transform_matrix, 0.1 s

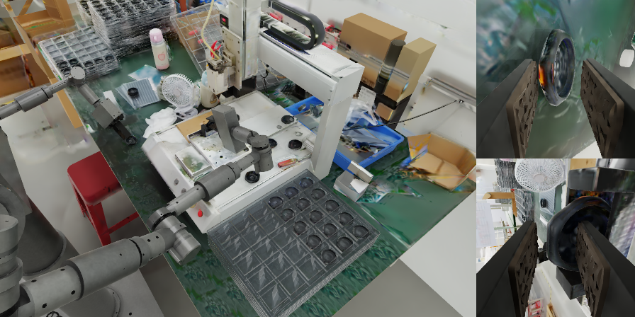R 620 52 236, 1 91 -41, 4 -41 -91, 24. L 382 401 33, 27 -66 -70, 26 -65 72, 26. Camera 176 -721 1007, 40 55 -74, 81 -59 0
right matrix: 0.999 0.038 0.011 0.620 0.006 -0.407 0.914 0.052 0.039 -0.913 -0.407 0.236; gripper: 0.024
left matrix: 0.924 0.264 0.275 0.382 0.381 -0.645 -0.662 0.401 0.002 0.717 -0.697 0.033; gripper: 0.026

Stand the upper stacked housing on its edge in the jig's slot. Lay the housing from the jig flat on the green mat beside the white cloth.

right matrix: 0.999 0.034 0.011 0.619 0.003 -0.402 0.915 0.044 0.036 -0.915 -0.402 0.240
left matrix: 0.925 0.263 0.274 0.379 0.380 -0.647 -0.661 0.409 0.003 0.715 -0.699 0.034
